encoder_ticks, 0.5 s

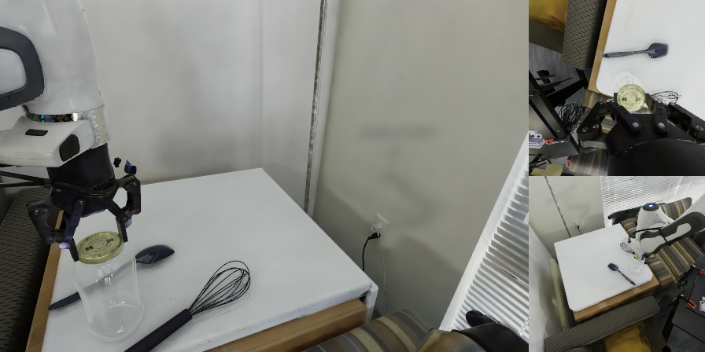R joints 41 20 -35 -131 23 146 93, 525 46 170, 0 1 -100, 96 -27 0, 65. Camera 334 -360 492, 76 47 -45, 54 -84 4
2519,2280,1649,552,2305,3714,3111,65

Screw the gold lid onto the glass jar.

2555,2291,1611,556,2319,3707,3297,88
